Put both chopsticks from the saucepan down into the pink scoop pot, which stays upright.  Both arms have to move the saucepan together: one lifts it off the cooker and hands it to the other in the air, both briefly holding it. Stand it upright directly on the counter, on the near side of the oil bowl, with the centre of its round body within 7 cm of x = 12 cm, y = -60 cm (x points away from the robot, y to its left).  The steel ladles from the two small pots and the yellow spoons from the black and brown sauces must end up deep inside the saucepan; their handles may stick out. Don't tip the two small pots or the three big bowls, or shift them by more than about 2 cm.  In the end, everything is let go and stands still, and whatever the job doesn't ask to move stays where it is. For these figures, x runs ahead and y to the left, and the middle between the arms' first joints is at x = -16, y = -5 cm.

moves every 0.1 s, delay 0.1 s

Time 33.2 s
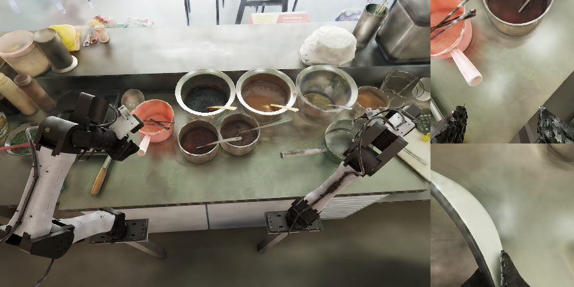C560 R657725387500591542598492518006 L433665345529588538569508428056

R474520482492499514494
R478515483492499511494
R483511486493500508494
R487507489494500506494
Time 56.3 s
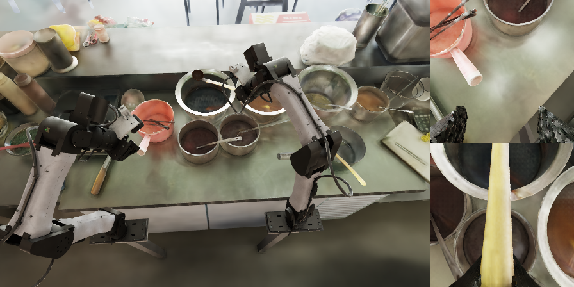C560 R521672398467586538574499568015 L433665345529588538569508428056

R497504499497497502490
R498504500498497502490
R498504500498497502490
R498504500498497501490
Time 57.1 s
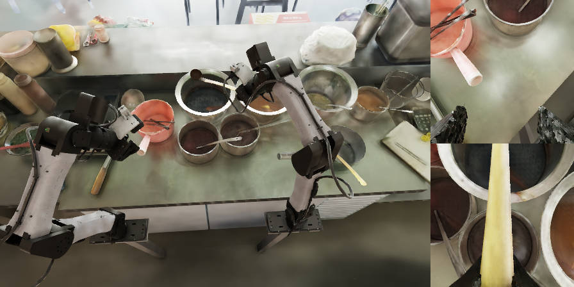C560 R520672397464586536572501570015 L433665345529588538569508428056

R499504501
R500503501
hold
hold
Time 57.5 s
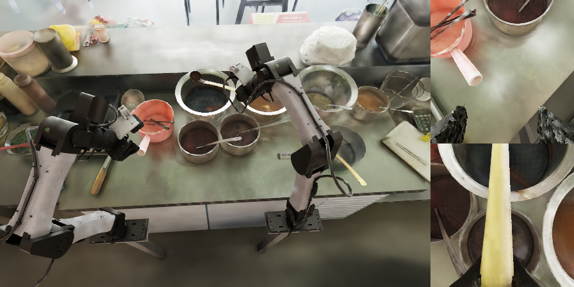C560 R520673397464587535571502570015 L433665345529588538569508428056

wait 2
R506500497501502500490
R512500492501503500490
R528500482503505500490
R540492474508507500490
R554482465513509501490
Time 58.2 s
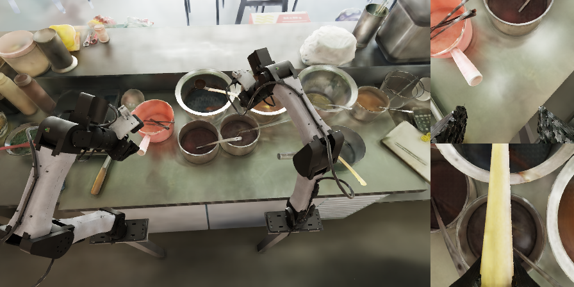C560 R528680392468590530574504567015 L433665345529588538569508428056

R560477463517510501490
R565482462516511500490
R566488462514511498490
R565493462512510497490
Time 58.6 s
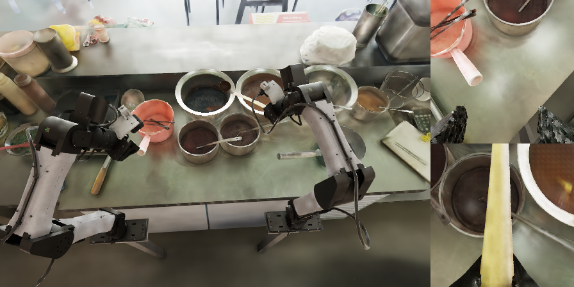C560 R550676378473586543583498555015 L433665345529588538569508428056

R564496460510509497490
R563498457508508496490
R561501453506506496490
R558504449503505496490
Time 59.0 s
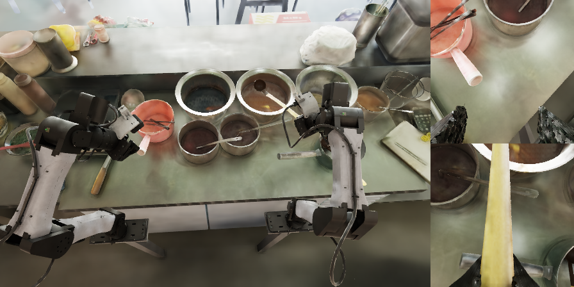C560 R576675367486583554592491538015 L433665345529588538569508428056

R555505448501503496490
R551506448500501496490
R548506450500499496490
R547505452499499496490
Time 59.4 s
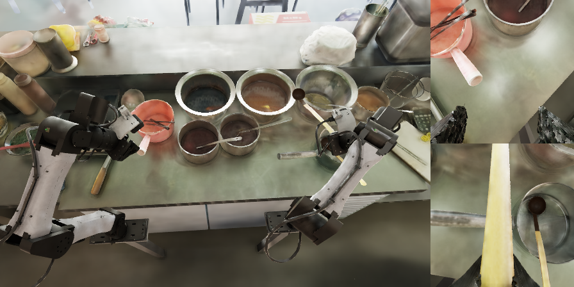C560 R601677350500583555597487521015 L433665345529588538569508428056

R548502456499498495490
R550500458499499493490
R552501460498500493490
R547512469495500496490
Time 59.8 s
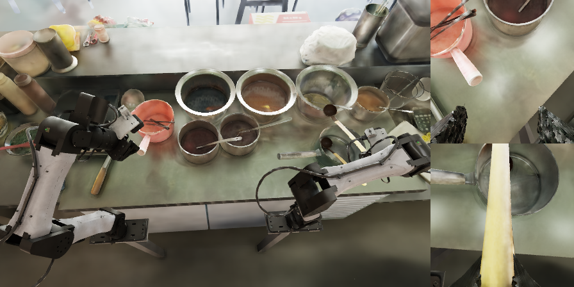C560 R624680334509586551598483512015 L433665345529588538569508428056

R544523479492501500490
R536538492490501505490
R534546498488502506490
R526549504487502508490
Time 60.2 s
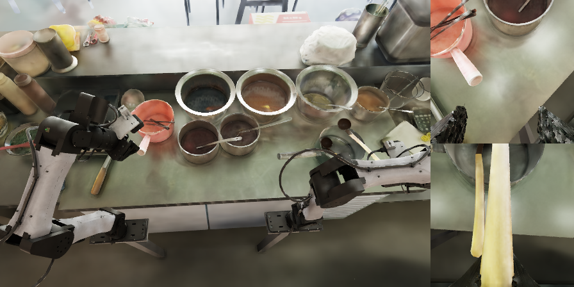C560 R637690329505590544599489512015 L433665345529588538569508428056

R518552509487502510490
R511544508489503509490
R507534505491504507490
R503519502494504504490
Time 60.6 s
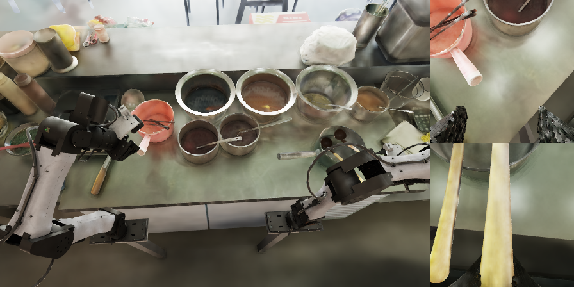C560 R642704333496594534599499513015 L433665345529588538569508428056

R499511500496503503490
R496507500497502502490
R495506500498502502490
R495505501498502502490
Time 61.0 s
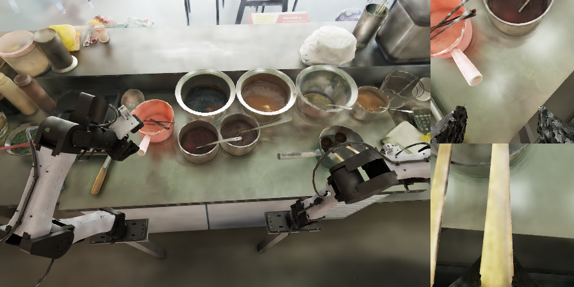C560 R643705333496594533599500512015 L433665345529588538569508428056

R495505501498502503490
R495504501498501502490
R496502500
R497502499
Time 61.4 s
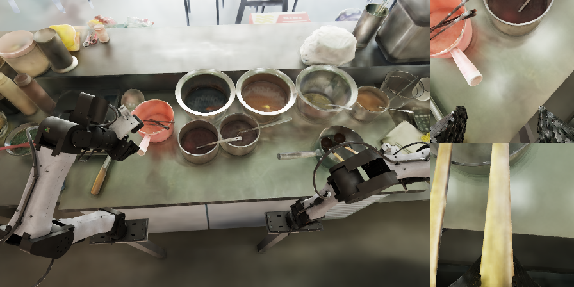C560 R642706333495595531599502511015 L433665345529588538569508428056

hold
hold
hold
hold
R499499500500500500521
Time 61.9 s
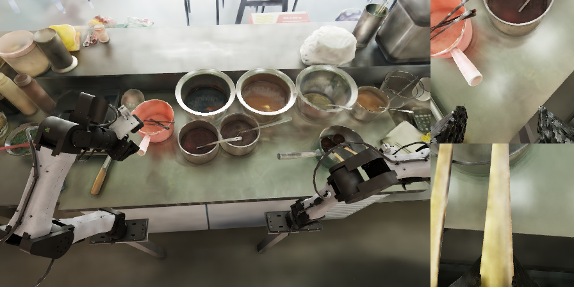C560 R642706333495595531599502511015 L433665345529588538569508428056

R499499500500500500521
R499499500500500500517
hold
hold
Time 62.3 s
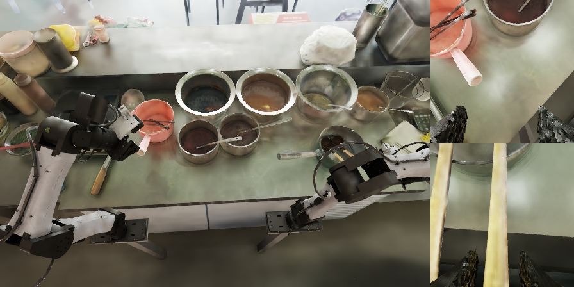C560 R642707333495595531599502511034 L433665345529588538569508428056

hold
R500491498
R500482497501500499500
R496461496501498497500
R492441495502496495500
R466442503501489495500
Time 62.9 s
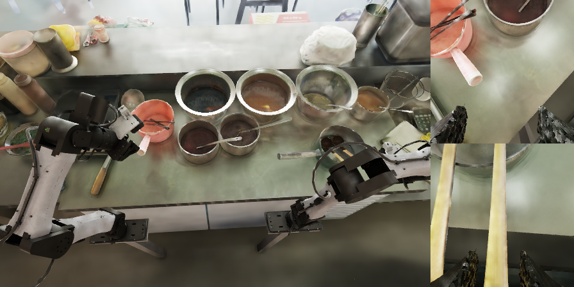C560 R643700333497595531599499512034 L433665345529588538569508428056

R439453511499481496500
R417475519497475499500
R409492525496472501500
R411505523494472503500
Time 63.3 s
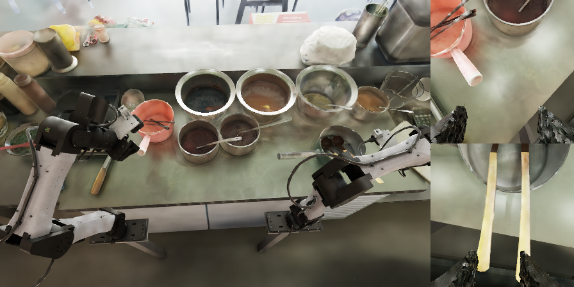C560 R623688339497595532594492533034 L433665345529588538569508428056

R418508522493474502500
R422507522494476500505
R424506522494479499505
R426505522494481498505
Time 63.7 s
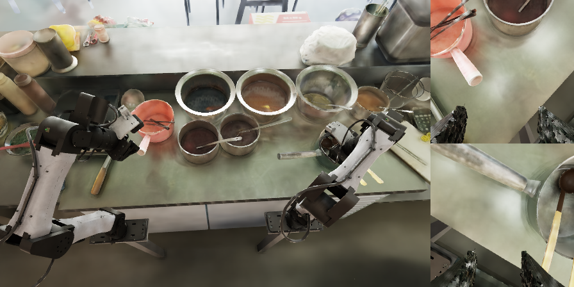C560 R594690348486596523575495565039 L433665345529588538569508428056

R429506524495482498500
R432506527496484497500
R434507531497485496500
R434507536498484496500
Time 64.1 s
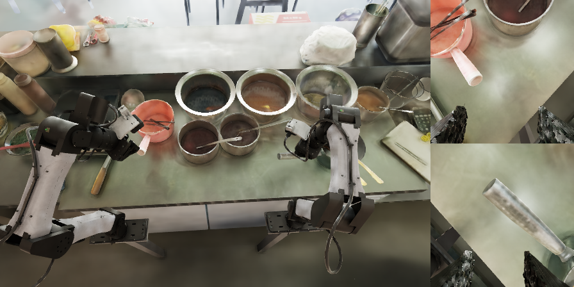C560 R566693352482598510551500586040 L433665345529588538569508428056

R434504542500484496500
R432499546503483497500
R429498547503482498500
R432499543503482498505
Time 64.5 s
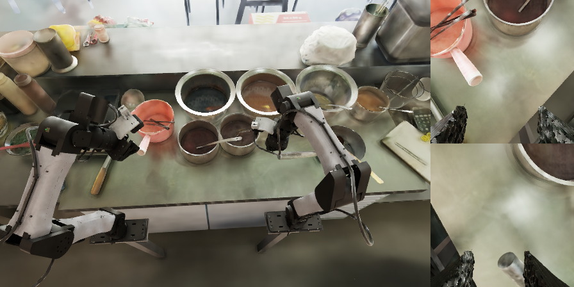C560 R543696362484599501528504596040 L433665345529588538569508428056

R436500540503483499505
R453500531503487499500
R467498524503490499500
R484498515502494499500
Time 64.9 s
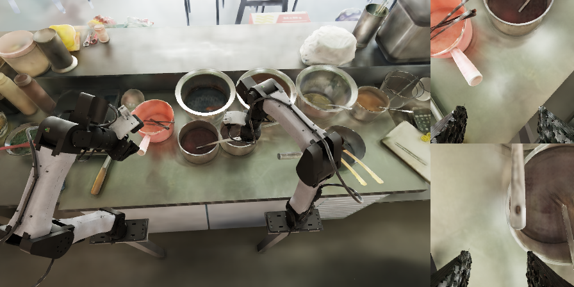C560 R524697370484599498512504599045 L433665345529588538569508428056

R493497510502497499500
R499498505
R500498505
R500498504
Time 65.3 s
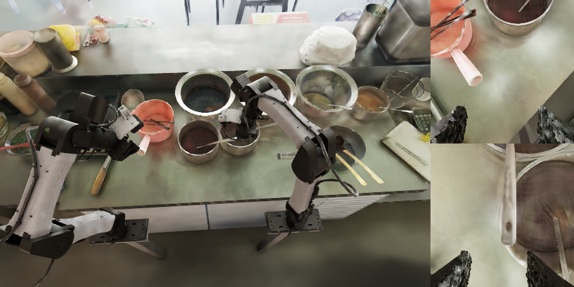C560 R522697372484599499511503599045 L433665345529588538569508428056

R500498504
R500499503
hold
hold
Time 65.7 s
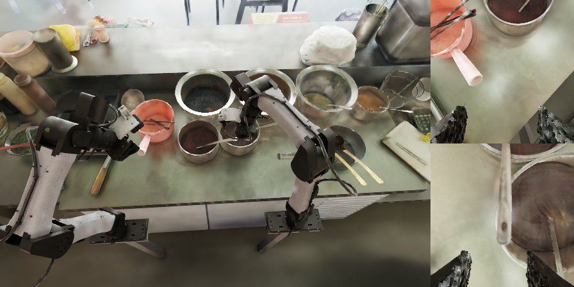C560 R522696373485599500510501599045 L433665345529588538569508428056

hold
hold
hold
hold
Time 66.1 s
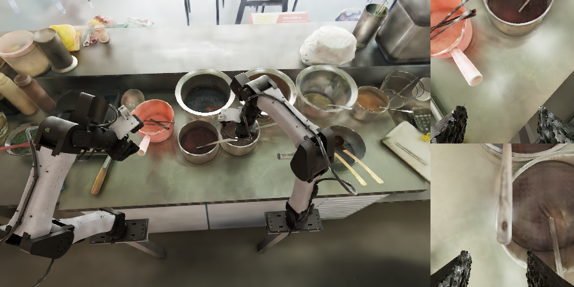C560 R522696373486599500509502600045 L433665345529588538569508428056

R499506501
R498511501
R497524502
R496537503
R495544505
R492543509503502502500
R492535512504502503500
